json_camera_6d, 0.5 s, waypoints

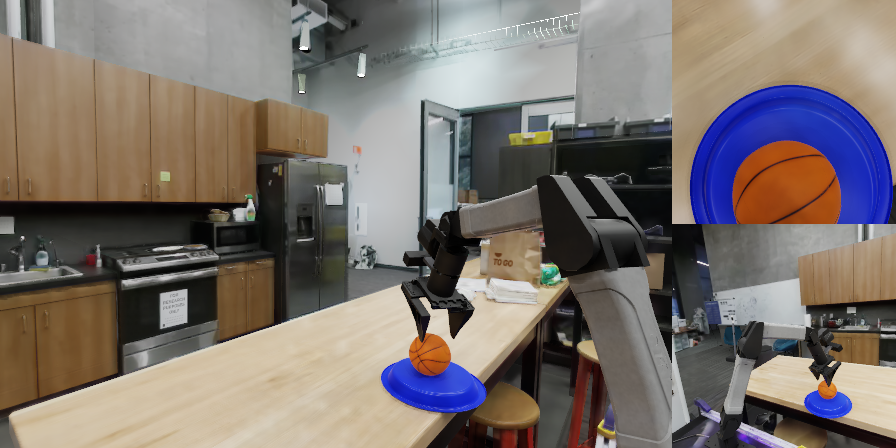R 218 237 757, -15 87 47, 95 0 30, 74. Camera 406, 2 -100 -7
{"arm": {"position": [0.218, 0.237, 0.757], "rotation": [-0.260, -0.496, 0.829, 0.955, -0.003, 0.297], "gripper": 0.074}}

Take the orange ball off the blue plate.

{"arm": {"position": [0.219, 0.223, 0.755], "rotation": [-0.263, -0.514, 0.817, 0.954, -0.009, 0.301], "gripper": 0.074}}
